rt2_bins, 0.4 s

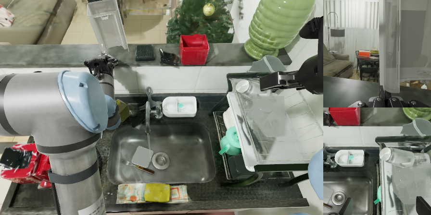R 373 -339 547, 49 -2 -87, -1 -100 2, 88. L 732 205 352, 98 17 -6, 17 -98 7, 4. Camera 83 -30 901, 55 -2 -84, -3 -100 1

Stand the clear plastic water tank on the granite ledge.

0 128 128 128 128 128 128 0 128 132 127 130 127 128 255
